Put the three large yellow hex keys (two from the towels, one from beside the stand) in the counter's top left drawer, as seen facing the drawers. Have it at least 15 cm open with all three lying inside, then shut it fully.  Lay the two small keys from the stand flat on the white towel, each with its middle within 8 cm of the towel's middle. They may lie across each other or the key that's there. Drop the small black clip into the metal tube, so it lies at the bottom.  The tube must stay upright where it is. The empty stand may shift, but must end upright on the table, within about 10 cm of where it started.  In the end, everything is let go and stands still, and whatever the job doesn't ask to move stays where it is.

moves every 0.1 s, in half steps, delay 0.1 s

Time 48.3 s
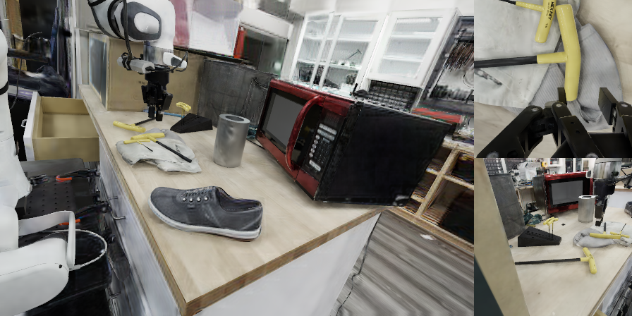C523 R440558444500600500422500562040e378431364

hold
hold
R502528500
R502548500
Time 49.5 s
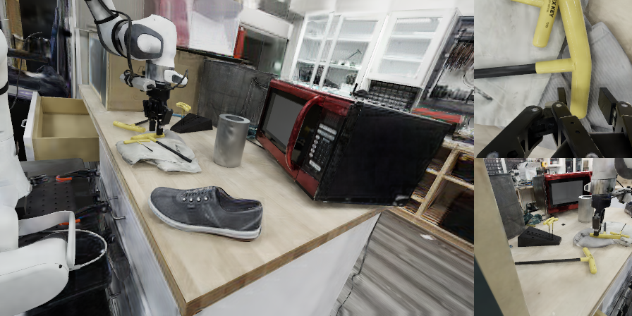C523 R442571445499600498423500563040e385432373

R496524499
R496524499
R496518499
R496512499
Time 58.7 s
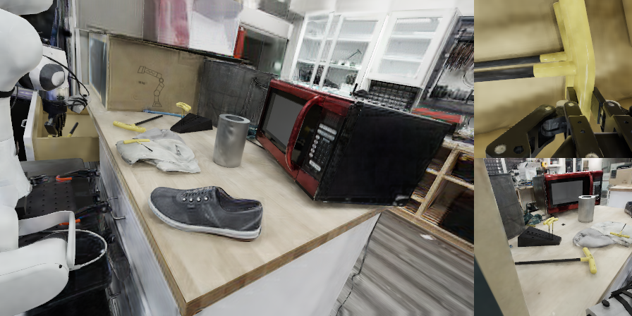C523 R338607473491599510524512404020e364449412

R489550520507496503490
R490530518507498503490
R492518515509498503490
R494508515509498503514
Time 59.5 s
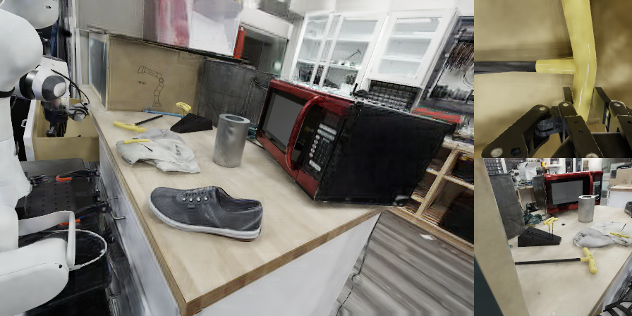C523 R336615476491599511525513404029e363456420

R498508502
R496506499
R495502497
R495498497
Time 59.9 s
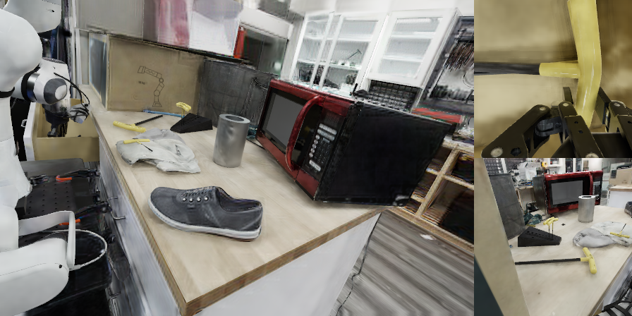C523 R337616476490599513526516405029e364457421

R495496497
R497496496
R501472496
R503448493
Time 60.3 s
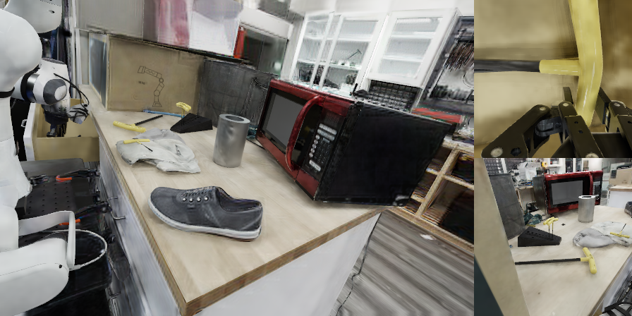C523 R336616476489598514526516405029e364457421

R510404486
R519368475
R520386473
R520418471495500497500
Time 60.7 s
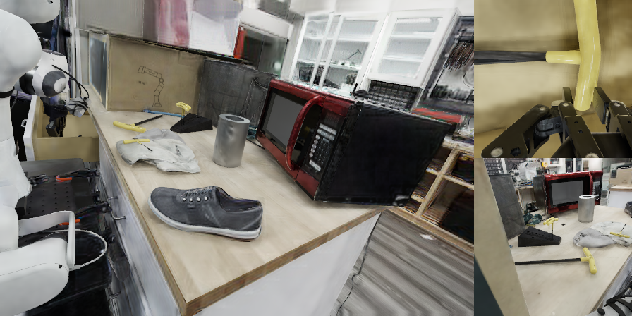C523 R335607477488598515525518405029e366451416

R516456471493500495500
R508482474493500497500
R505494479493500497500
R504496483493500497500
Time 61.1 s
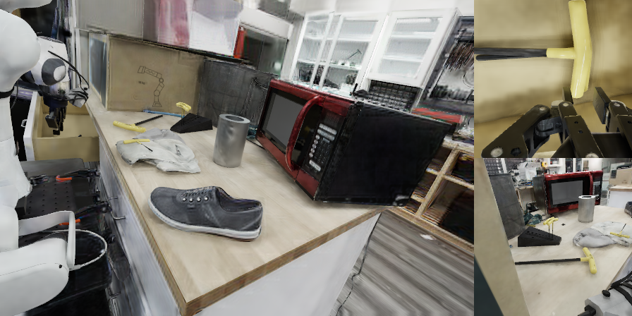C523 R337599475489598515526518405029e368445408

R502494490
R501492496
R500492500
R500496500
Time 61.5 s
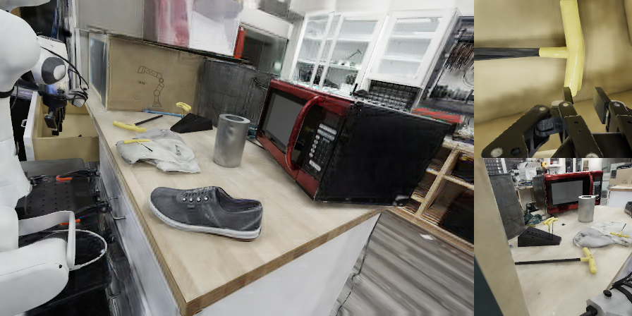C523 R338599474489599513526515405029e368444407

hold
hold
hold
hold
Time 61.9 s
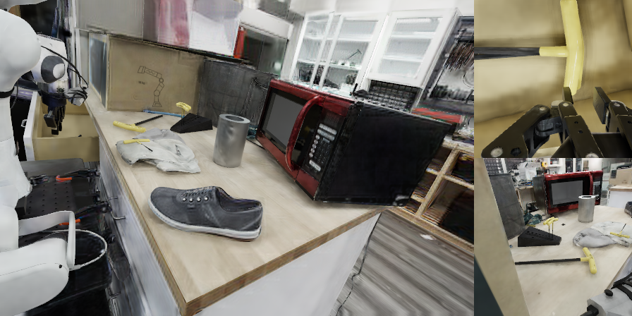C523 R338598473490599513526515405029e368444406

hold
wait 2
R510458486
R522414472
R548378456500506500500
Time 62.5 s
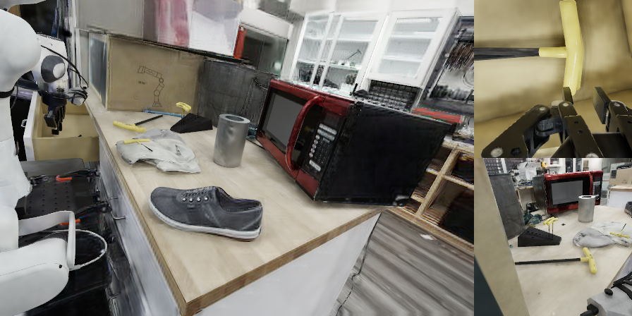C523 R338597473490599512526515405029e368443403

R571358447500510500500
R589376444500512498505
R595402445497512496505
R594428450497514496500
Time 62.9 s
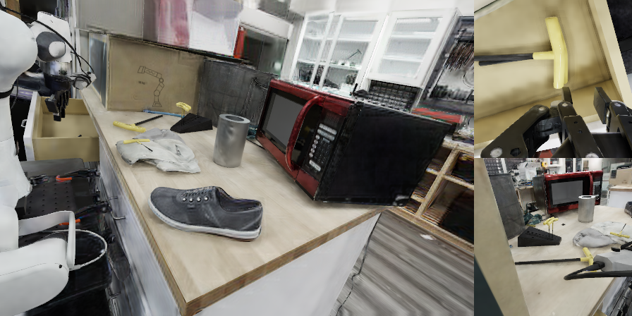C523 R346580468491599512519513403032e370434385

R569456463498510498500
R571468473496512499500
R578474478496516501500
R590472480494520499500
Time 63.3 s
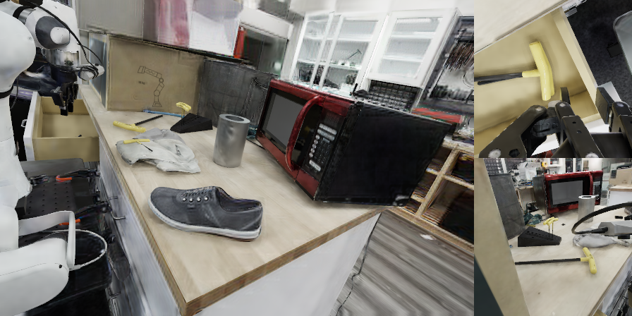C523 R358573462494599510512511401034e370432370

R575476487496516501500
R576476495496516499507
R581476502495518497507
R592476506493520497506
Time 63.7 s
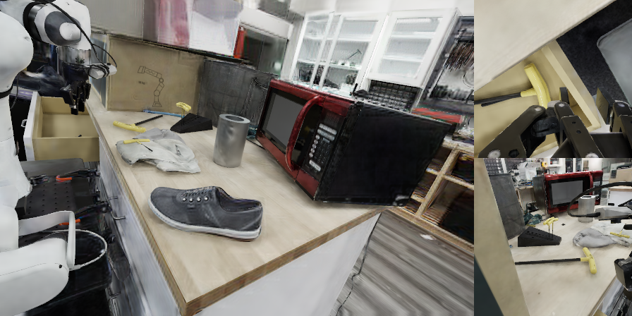C523 R369570460495600508502508400038e371431365

R574480509495518497500
R576480521494520499500
R577480529493522497500
R584480536491524497500
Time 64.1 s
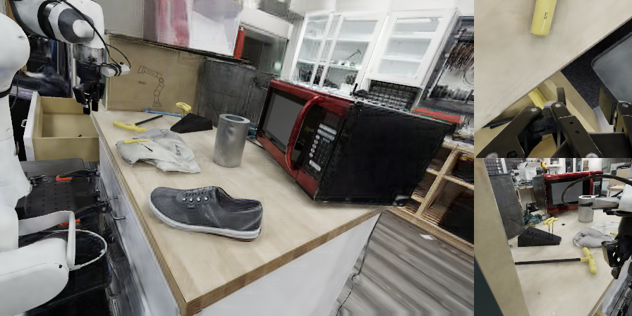C523 R381567460498600505491505401041e371431364

R570486536494520499500
R562492535494516501505
R554498534492514501505
R547500533492514501500
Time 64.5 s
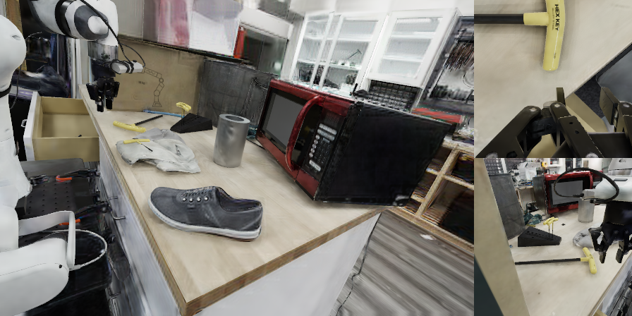C523 R391564463500600503481503402044e373431366

R543502532494512501500
R537502529494510501500
R530504526496508501500
R526502524496506501500
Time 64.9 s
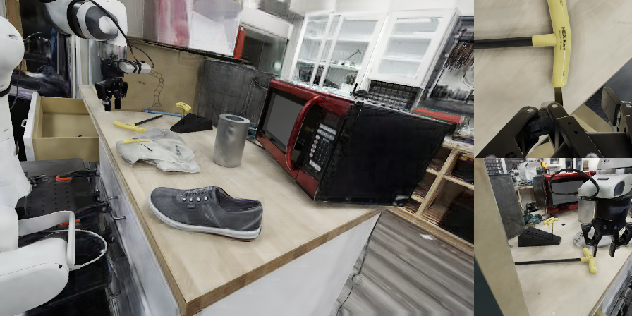C523 R397563465501600501475501403046e374431369

R524502523496506501500
R524502523496506501500
R526502522496506501500
R521504519
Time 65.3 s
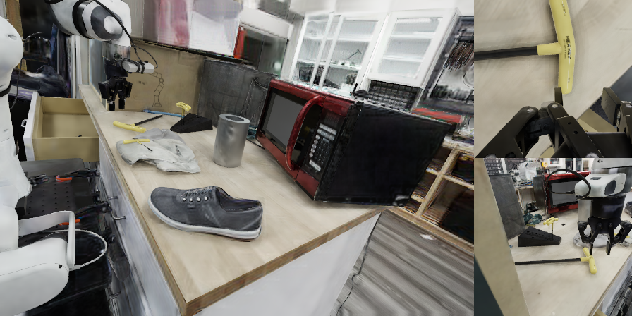C523 R400562466501600500472501404046e375431371

R515504518
R511506517
R506506515
R506504513
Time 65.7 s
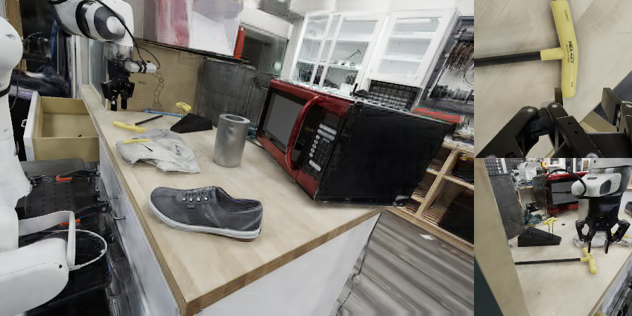C523 R401562467501600500471500404046e376432372

R506504513
R506504513
R503504510
R501504506
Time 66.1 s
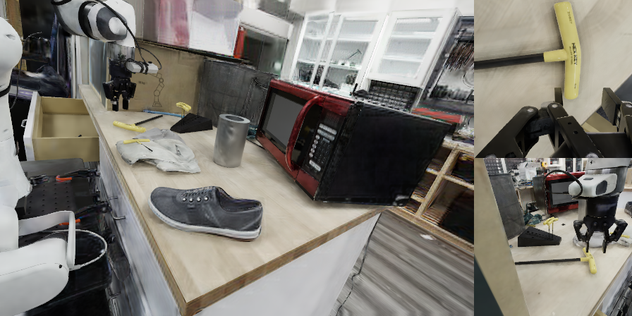C523 R402563468501600499470499405046e377432373

hold
hold
hold
R500496498
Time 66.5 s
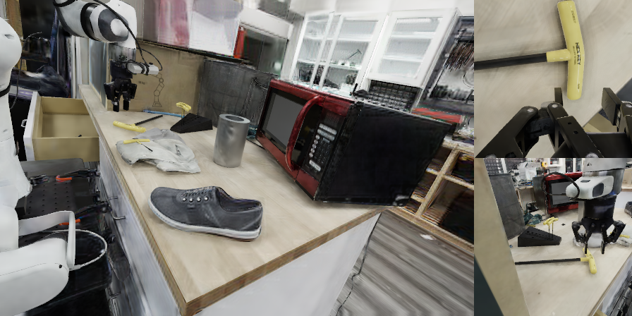C523 R402563469501600498470499405046e377432375

R500496498
R500496498
R500498498
R499498496
R499498496
R499498496
R499498496
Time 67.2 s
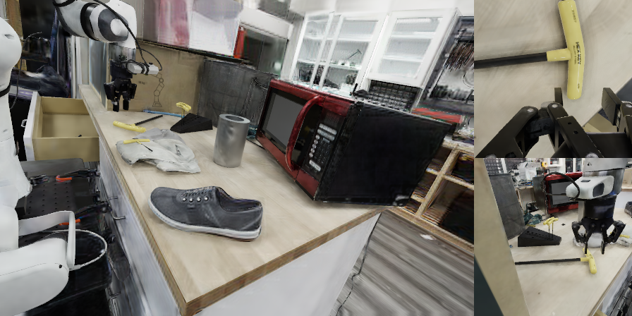C523 R402563469501600499471499404046e377432375

hold
hold
hold
hold
hold
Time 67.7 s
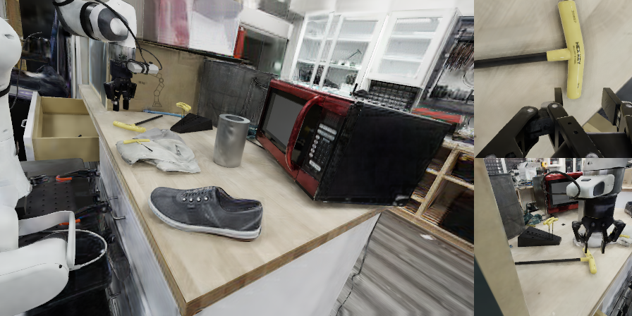C523 R402563469501600499471499404046e377432374

hold
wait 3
R502526502
R506546499
R508562501
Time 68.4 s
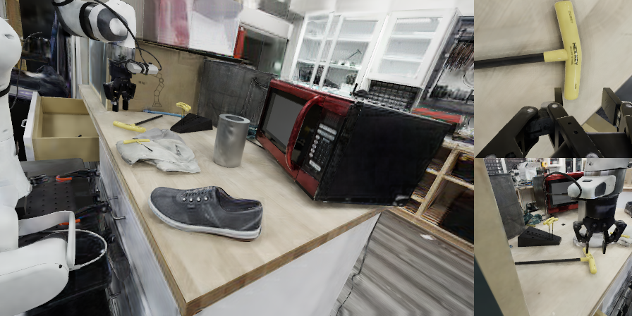C523 R402564468501600498471498404046e377432374

R509566507
R510560511
R508552513
R506544513
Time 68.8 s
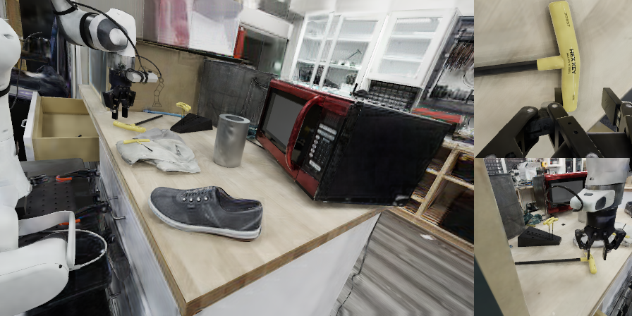C523 R402571466500600498470498405046e379433378

R506538513
R506534513
R506532513
R506532513
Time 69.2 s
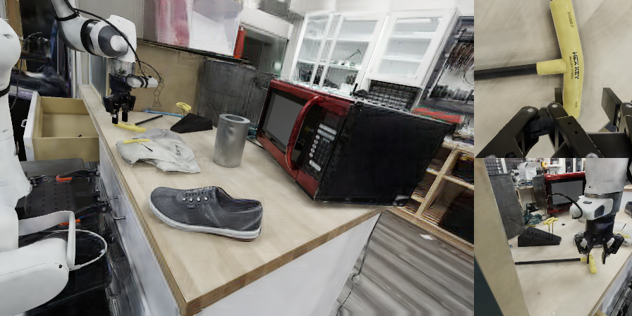C523 R402575467500600498471498404046e381433381

R506534513
R506528511
R506522511
R508518511
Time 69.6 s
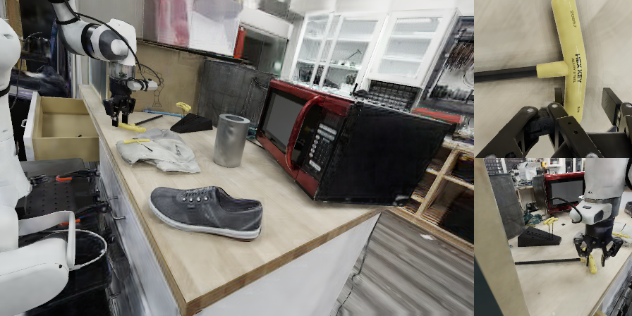C523 R402577467500600498471498404046e382434383

R508514511
R508512511
R505512509
R503510508
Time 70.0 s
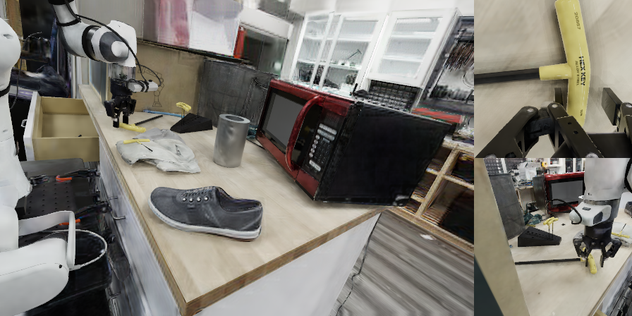C523 R403578467500600499472499404046e382434385

R501506506
R499500504
R499498504
R499496504
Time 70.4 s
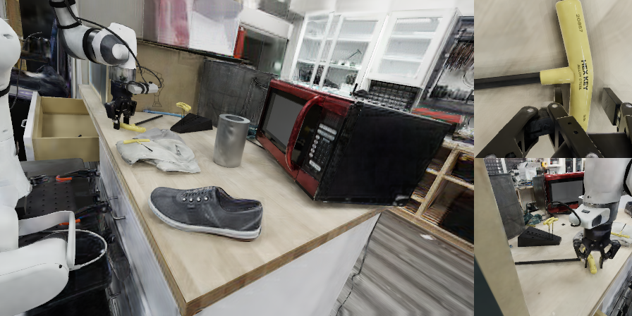C523 R403580468501600499471499404046e383435386

R499496504
hold
hold
hold
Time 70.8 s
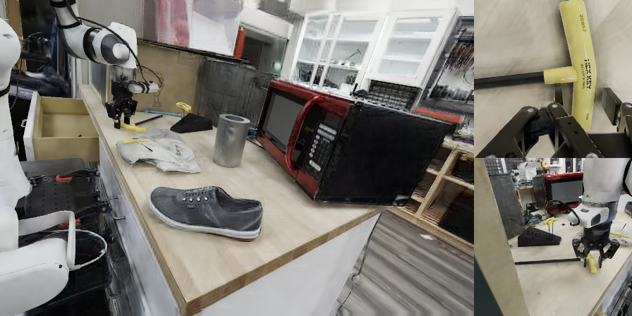C523 R403579469501600499470500404046e383435386

R497500496
hold
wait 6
R498500498500502502460
R498500498500502502460
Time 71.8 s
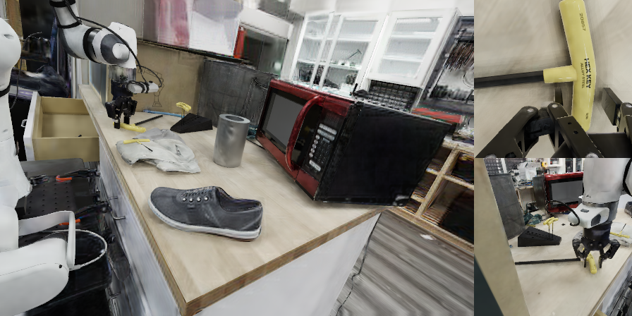C523 R403579468501600499471499404045e383435386

R498500498500502502460
R498500498500502502466
R498500498500502502475
R498500500500502502478
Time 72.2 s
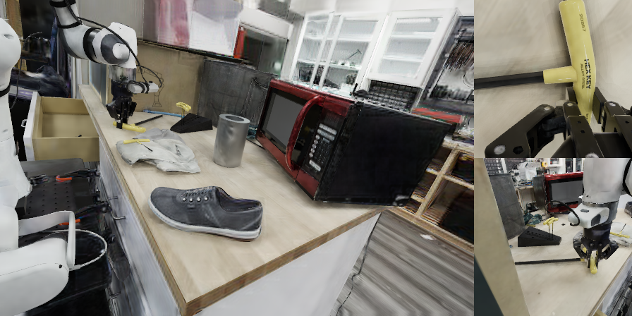C523 R403579468501600499470499404022e383435386

R498500500500500500478
R498500500500500500478
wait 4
R498488500
R498476500
R498428500
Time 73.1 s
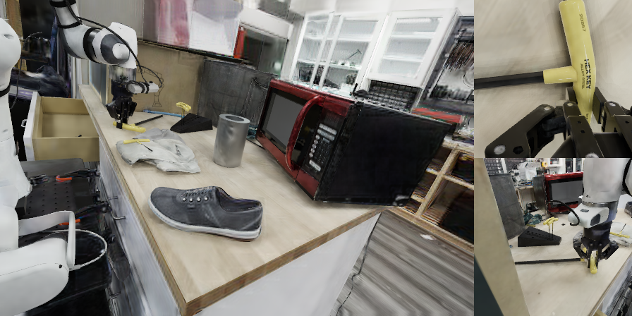C523 R403579468500600499470499405021e382434385

R500380500
R503388504
R505412507506496497490
R505448503506496499490
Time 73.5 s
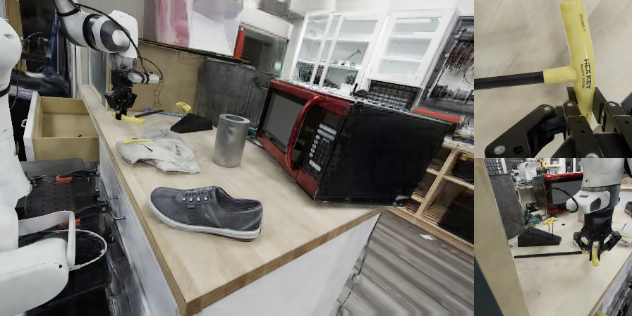C523 R402569468500600497468497405021e380433379

R504476501504494499490
R504488501502494500490
R504490501502494500490
R507490503
